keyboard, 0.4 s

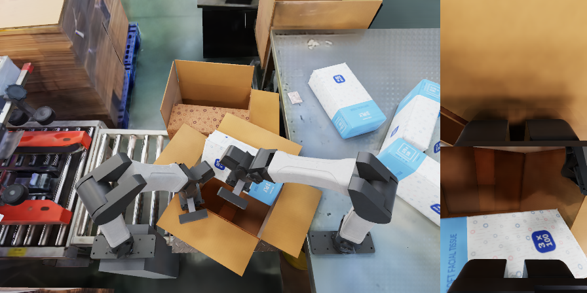R 78 819 377, -20 93 31, -86 -32 40, 0. L -111 935 331, 1 100 6, -97 2 -23, 0. Camera 1212, 0 88 48, 100 0 0

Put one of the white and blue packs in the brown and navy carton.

R> a11 f30 i1 j3
